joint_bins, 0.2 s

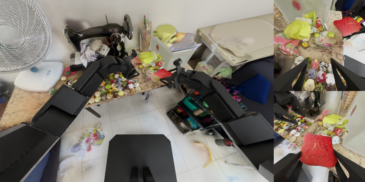R joints -13 31 21 -96 -38 25 40, 561 -143 74, 58 62 -53, 73 -69 -1, 75. L joints 32 -20 -36 83 39 -31 -52, 602 34 76, 35 -66 -66, -88 -47 0, 62. Torso joints 66. Base. Camera 217 24 500, 50 0 -87, 0 -100 0

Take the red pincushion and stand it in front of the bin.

133 128 121 127 131 118 125 157 129 136 127 121 117 143 128 133 128 128 128 128
